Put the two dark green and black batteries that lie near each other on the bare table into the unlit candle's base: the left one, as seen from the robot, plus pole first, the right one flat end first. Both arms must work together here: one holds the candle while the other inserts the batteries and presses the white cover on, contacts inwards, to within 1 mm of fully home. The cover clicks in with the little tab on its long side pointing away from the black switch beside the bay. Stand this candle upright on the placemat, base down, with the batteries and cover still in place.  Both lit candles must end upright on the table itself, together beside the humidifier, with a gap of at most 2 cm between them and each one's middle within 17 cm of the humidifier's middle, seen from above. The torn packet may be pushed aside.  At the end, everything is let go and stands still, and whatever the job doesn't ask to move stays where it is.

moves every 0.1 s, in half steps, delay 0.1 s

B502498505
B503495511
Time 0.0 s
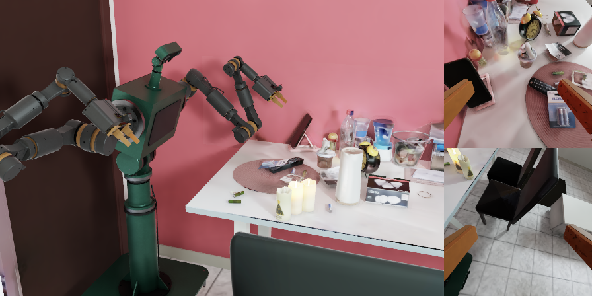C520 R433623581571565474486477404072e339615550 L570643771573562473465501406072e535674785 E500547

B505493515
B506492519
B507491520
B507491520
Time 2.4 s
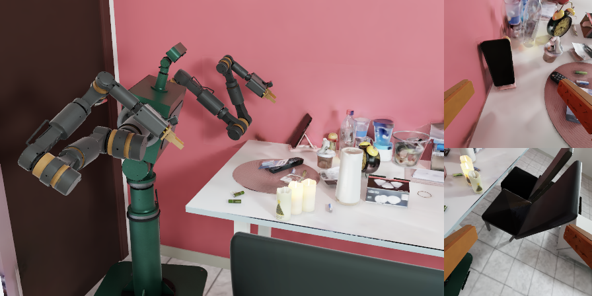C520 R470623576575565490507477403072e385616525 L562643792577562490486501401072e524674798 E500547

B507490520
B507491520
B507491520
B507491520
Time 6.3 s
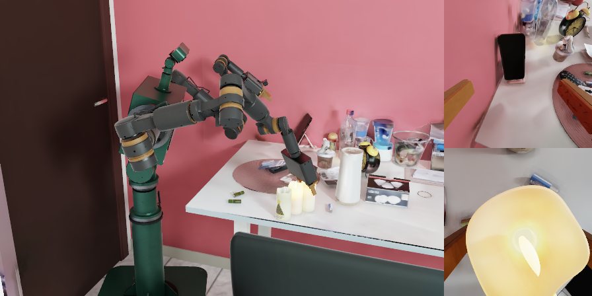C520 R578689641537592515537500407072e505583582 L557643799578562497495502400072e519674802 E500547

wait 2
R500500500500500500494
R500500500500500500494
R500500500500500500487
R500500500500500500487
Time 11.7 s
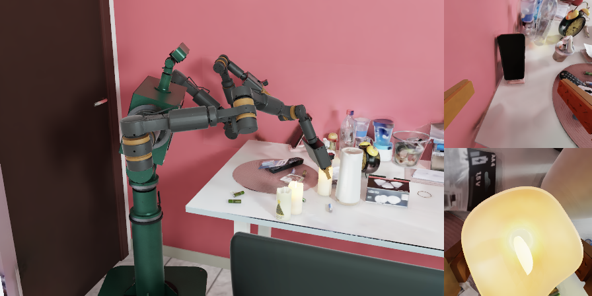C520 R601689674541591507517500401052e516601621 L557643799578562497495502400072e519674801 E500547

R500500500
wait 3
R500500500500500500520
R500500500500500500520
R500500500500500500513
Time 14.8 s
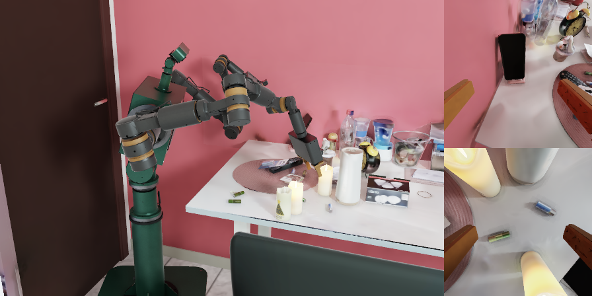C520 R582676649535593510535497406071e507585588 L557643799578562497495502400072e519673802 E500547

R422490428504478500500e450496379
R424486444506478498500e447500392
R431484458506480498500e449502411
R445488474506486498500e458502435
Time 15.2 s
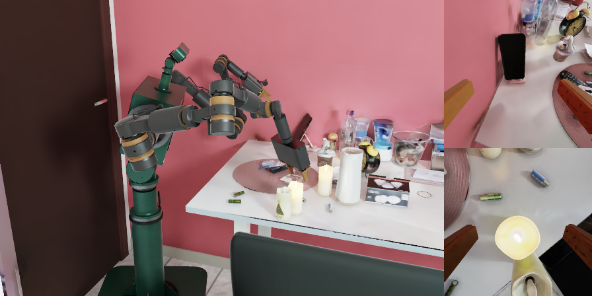C520 R565674635533592519551499414071e497584564 L557643799578562497495502400072e519673802 E500547

R470492485504494498500e475502463
R490496494e490502486
hold
hold
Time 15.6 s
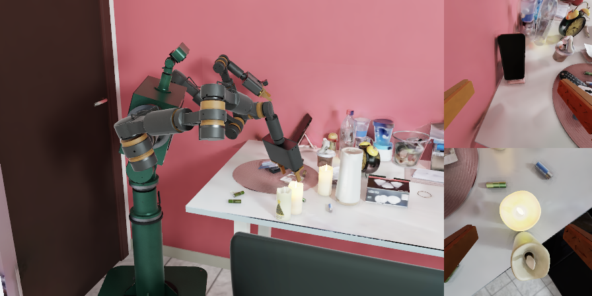C520 R560672632534592522555500416071e493584556 L557643799578562497495502400072e519673802 E500547

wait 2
R514534508e518514511
R537598523e553540536
R533610527e557546540
R510556514e529524521
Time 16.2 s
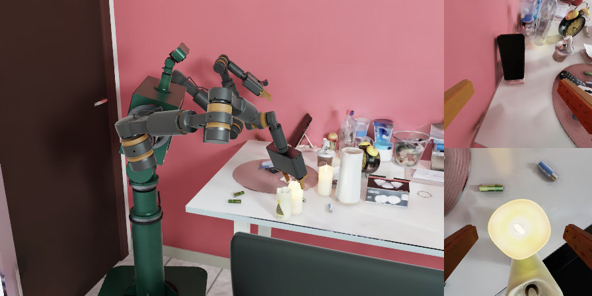C520 R565684635534591523555500417071e497588560 L558643799578562497495502400072e520673801 E500547

R500512502
hold
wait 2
R500500500500500500494
R500500500500500500494
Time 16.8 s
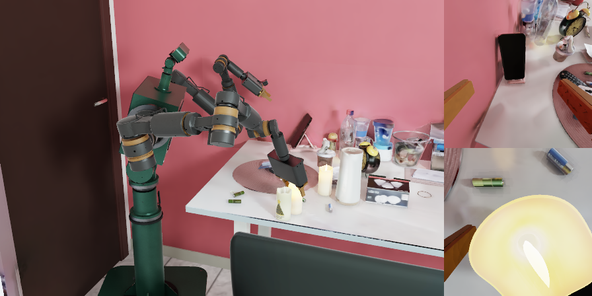C520 R565689637533592522556500417070e501591562 L557643799578562497495502400072e519673802 E500547

R500502500500500500487
R500500500500500500487
R500500500500500500487
R500500500500500500487
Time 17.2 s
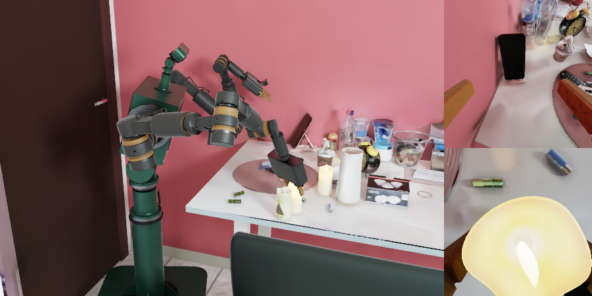C520 R565689637533592523556500417054e501591562 L557643799578562497495502400072e519673802 E500547

R500500500500500500487
R500500500500498500494
R500500500500500500494
R502482504500500500494
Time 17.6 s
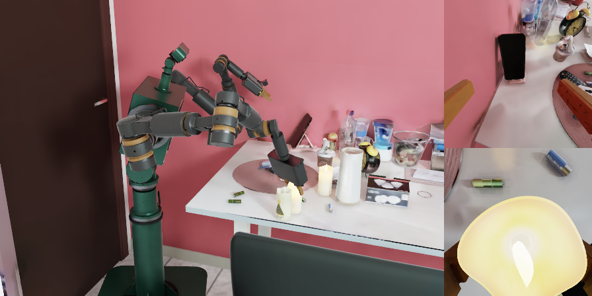C520 R565688637533591523556500417052e501591562 L557643799578562497495502400072e519673802 E500547

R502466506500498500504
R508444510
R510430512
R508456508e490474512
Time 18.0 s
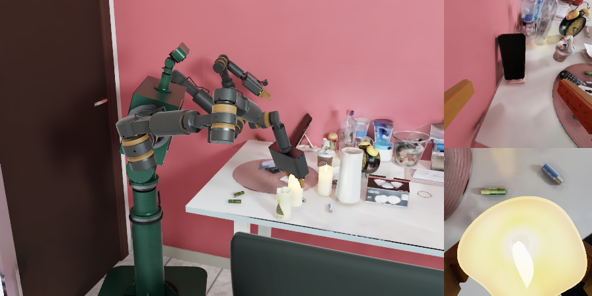C520 R566680638533592522556500417052e500588563 L557643799578562497495502400072e519673802 E500547

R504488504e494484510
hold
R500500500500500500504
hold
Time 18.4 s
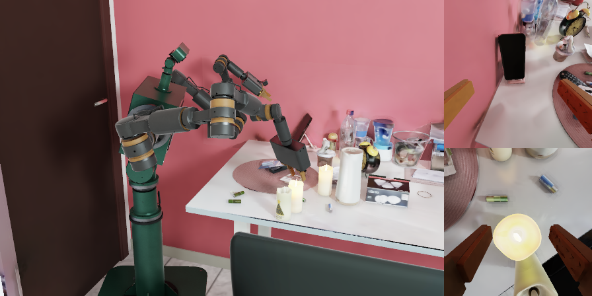C520 R567675639534591523556500417046e499585564 L557643799578562497495502400072e519673802 E500547

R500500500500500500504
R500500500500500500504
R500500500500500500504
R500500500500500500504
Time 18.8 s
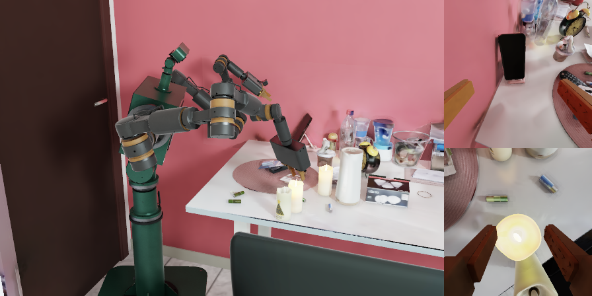C520 R567675639534591523556500417037e499585564 L557643799578562497495502400072e519673802 E500547

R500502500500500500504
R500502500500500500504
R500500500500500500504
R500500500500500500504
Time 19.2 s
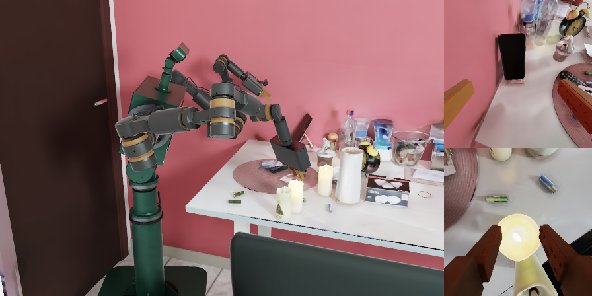C520 R567676639534591523556500417029e499585564 L557643799578562497495502400072e519673802 E500547

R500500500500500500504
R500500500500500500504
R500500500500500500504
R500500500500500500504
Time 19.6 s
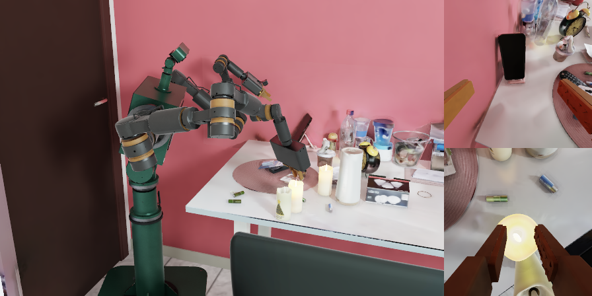C520 R567676639534591523556500417021e499585564 L557643799578562497495502400072e519673802 E500547

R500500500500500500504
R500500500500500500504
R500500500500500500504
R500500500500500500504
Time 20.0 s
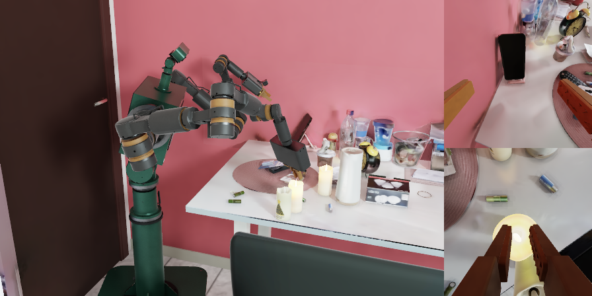C520 R567676639534591523556500417013e499585564 L557643799578562497495502400072e519673802 E500547

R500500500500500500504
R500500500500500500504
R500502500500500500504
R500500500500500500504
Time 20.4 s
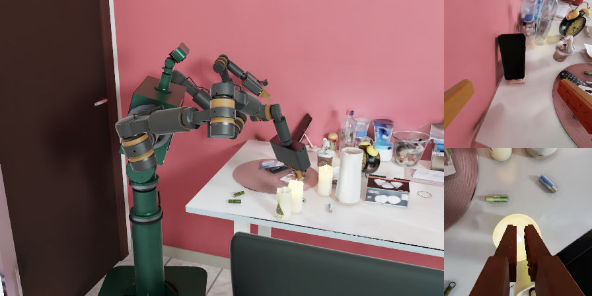C520 R567676639534591523556500417005e499585564 L557643799578562497495502400072e519673802 E500547

R500500500500500500504
R500500500500500500504
R500500500500500500504
hold
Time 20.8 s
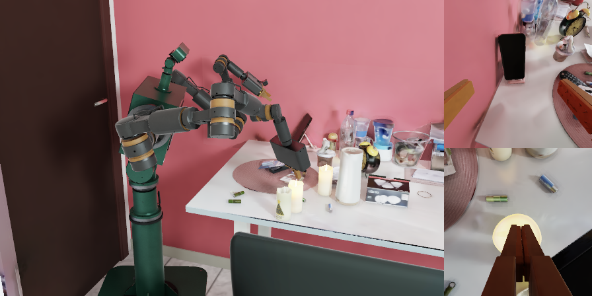C520 R567676639534591523556500417000e499585564 L557643799578562497495502400072e519673802 E500547

R500500500500500500540
R500500500500500500540
R500500500500500500540
R500500500500500500540
R500500500500500500540
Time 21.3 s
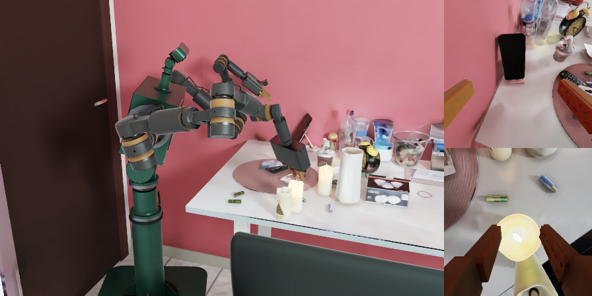C520 R567676639534591523556500417037e499585564 L557643799578562497495502400072e519673802 E500547

R500502500500500500529
R500500500500500500518
R500500500500500500506
hold
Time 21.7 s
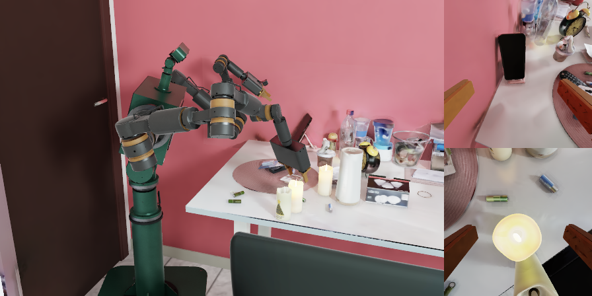C520 R567676639534591523556500417071e499585564 L557643799578562497495502400072e519673802 E500547

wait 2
R498512502
R496522502
R496524500
R496522500
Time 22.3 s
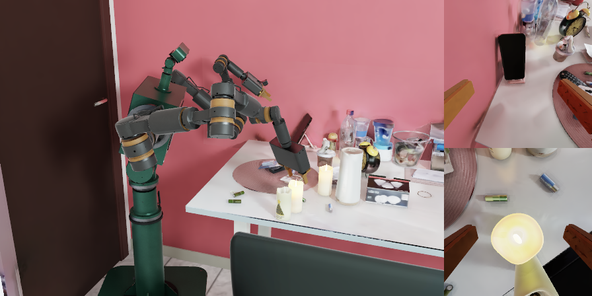C520 R567678639535591523556500417071e499585564 L557643799578562497495502400072e519673802 E500547

R496520502
R496518502e502496510
R496514500e500494510
R498512498
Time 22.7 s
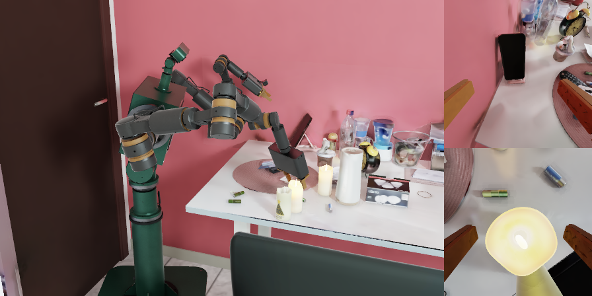C520 R566683639534591523556500417071e500586565 L557643799578562497495502400072e519673802 E500547

R500512500
R500512500
R500512500
R500510500
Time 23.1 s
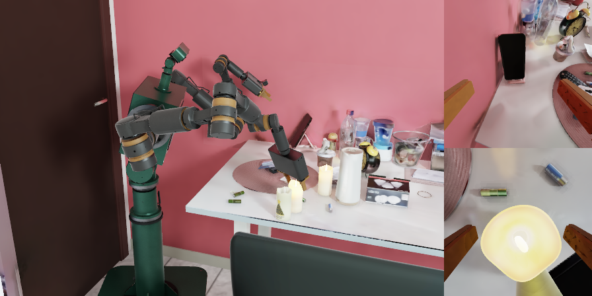C520 R566684639534591523556500417071e500586566 L557643799578562497495502400072e519673802 E500547

R500510500
R500508500
R498508500
R500508500
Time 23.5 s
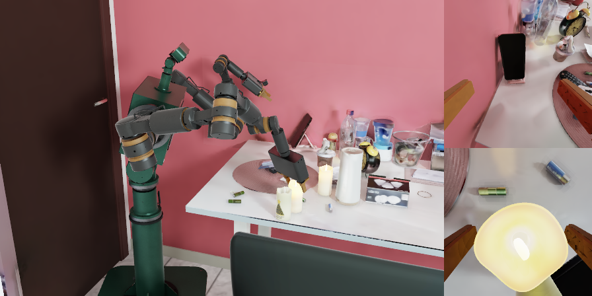C520 R566686639534591523556500417071e501587566 L557643799578562497495502400072e519673802 E500547

R500506500
R500506500
R500506500
R500506500
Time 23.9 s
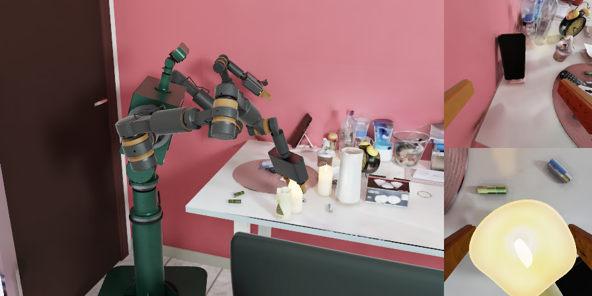C520 R566687639534591523556500417071e501587566 L557643799578562497495502400072e519673802 E500547

R500506500
R500506500
R500504500
R500504500
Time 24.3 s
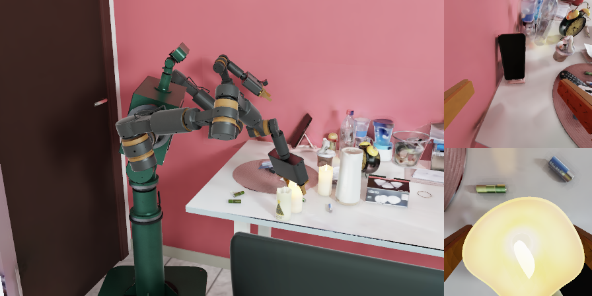C520 R566688639534591523556500417071e501587567 L557643799578562497495502400072e519673802 E500547

R500506500
R500506500
R498506500
hold
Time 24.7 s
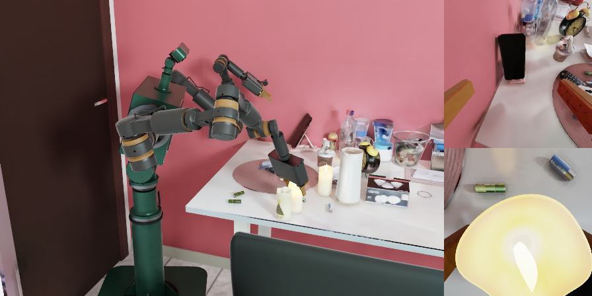C520 R566689639534591523556500417071e502588567 L557643799578562497495502400072e519673802 E500547

hold
hold
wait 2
R500500500500500500460
R502500500500500500460
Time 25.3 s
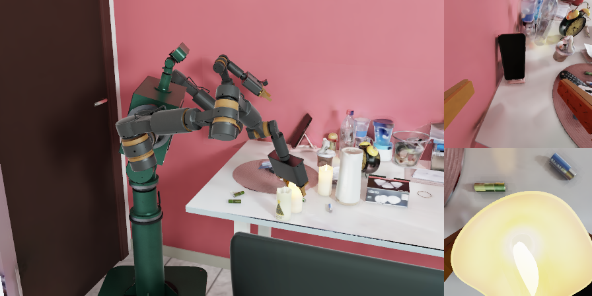C520 R566689639534591523556500417067e502588567 L557643799578562497495502400072e519673802 E500547

R500500500500500500460
R500500500500500500460
R502500500500500500460
R500500500500500500460
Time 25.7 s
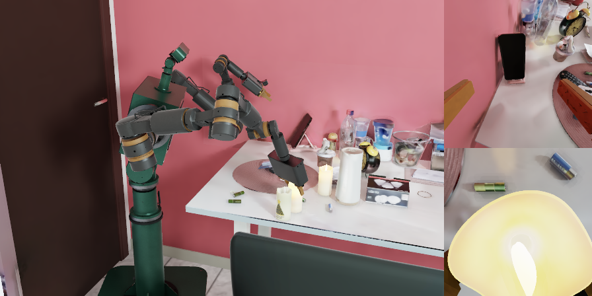C520 R566690639534591523556500417052e502588567 L557643799578562497495502400072e519673802 E500547

R498484500
R498468502
R500450502
R502434500
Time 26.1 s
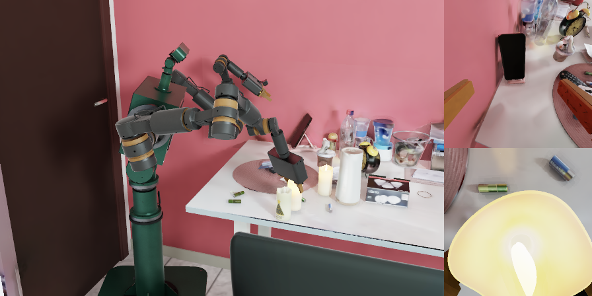C520 R565686639533591523556500417052e501587566 L557643799578562497495502400072e519673802 E500547

R502460502
R502490502
hold
hold
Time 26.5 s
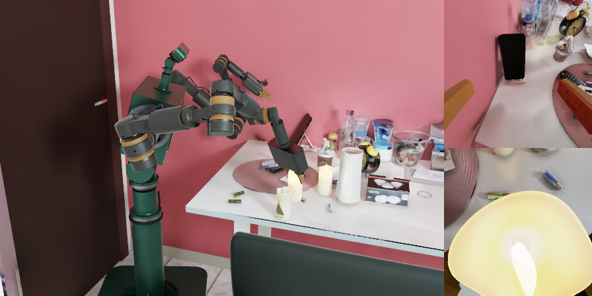C520 R566678639534591523556500417052e499584566 L557643799578562497495502400072e519673802 E500547

hold
R510502506e506502510
R535508517498502498490e523512529
R561514534e542524551
R576520554498504500490e554536568
R580522567e557546582
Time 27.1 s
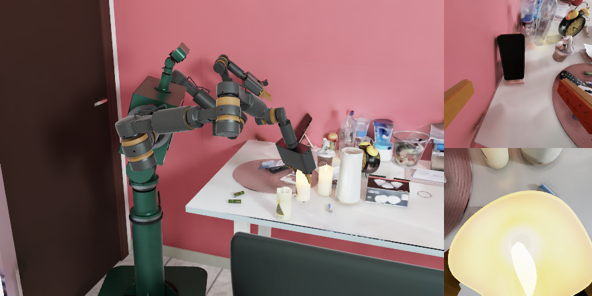C520 R576680644536591521554498416052e504587573 L558643799578562497495502400072e520673801 E500547

R573526576500504500490e551548584
R558528572502504500490e543548577
R540524561504502502490e530540561
R521516537e517524539
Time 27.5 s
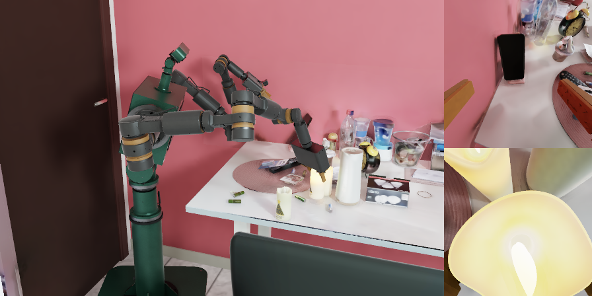C520 R590685658536591520552498414052e514596588 L558643799578562497495502400072e519673801 E500547

R509506516e507510516
hold
hold
hold
